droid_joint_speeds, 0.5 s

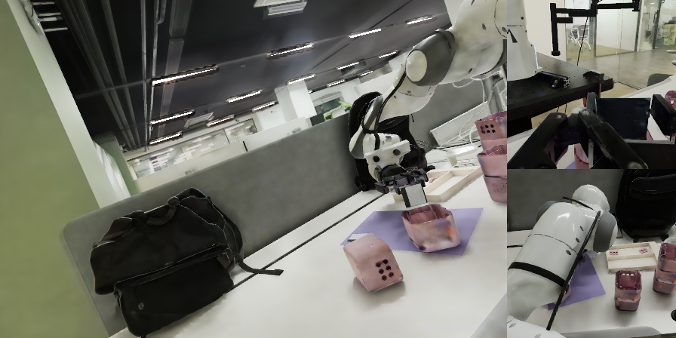R joints -18 71 10 -62 23 49 25, 442 29 149, -84 54 0, 54 84 0, 53. Camera -83 600 399, 95 -30 -7, -31 -88 -36

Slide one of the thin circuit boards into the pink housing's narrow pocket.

[0.00, 0.13, 0.01, 0.16, -0.01, -0.03, 0.02, 0.84]
